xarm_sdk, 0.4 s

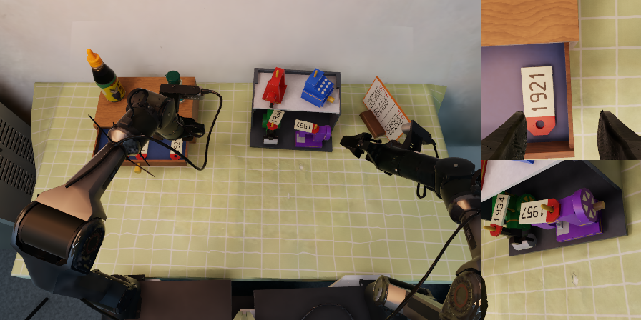R 325 -251 171, 58 47 -67, -8 -78 -62, 95. L 364 185 165, 27 -1 -96, -4 -100 -1, 41. Camera -13 19 861, 40 2 -91, 2 -100 -1
right.set_servo_cartesian([325.2, -251.2, 170.5, -136.9, -24.1, -27.1])
right.set_gripper_position(809)
left.set_servo_cartesian([363.7, 184.9, 165.3, -179.6, -15.8, -2.7])
left.set_gripper_position(348)

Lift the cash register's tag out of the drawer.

right.set_servo_cartesian([325.1, -251.3, 170.3, -136.9, -24.0, -27.1])
right.set_gripper_position(814)
left.set_servo_cartesian([354.3, 209.5, 145.7, -180.2, -14.7, 0.1])
left.set_gripper_position(355)
